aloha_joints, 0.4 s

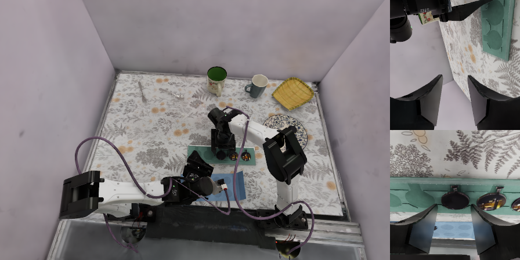R joints 37 118 84 -54 -1 37, 273 -64 25, 2 3 -100, 1 -100 -3, 53. L joints -79 75 37 -6 -49 55, 198 53 144, 83 -32 -45, -42 18 -89, 41. Camera -100 44 937, 47 2 -88, 4 -100 0
[-1.386, 1.301, 0.637, -0.102, -0.851, 0.959, 0.44, 0.651, 2.061, 1.473, -0.947, -0.021, 0.652, 0.57]

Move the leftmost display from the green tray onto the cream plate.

[-1.386, 1.301, 0.637, -0.105, -0.851, 0.959, 0.44, 0.652, 2.088, 1.479, -0.949, -0.011, 0.653, 0.57]
